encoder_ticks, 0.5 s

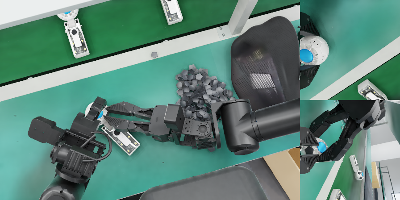R joints -44 -42 107 -106 -50 -22 -18, 317 106 48, 43 86 -26, 85 -48 -19, 18. L joints 20 29 -16 -139 102 4 77, 331 141 31, 40 -20 -89, 69 -58 44, 58. Camera 157 40 1043, 17 -4 -98, -25 -97 0
1547,1573,3268,841,1479,1793,1841,18,2280,2382,1865,471,3206,2096,2925,58

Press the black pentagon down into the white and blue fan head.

1547,1572,3268,841,1479,1794,1840,33,2280,2382,1863,470,3211,2099,2923,24
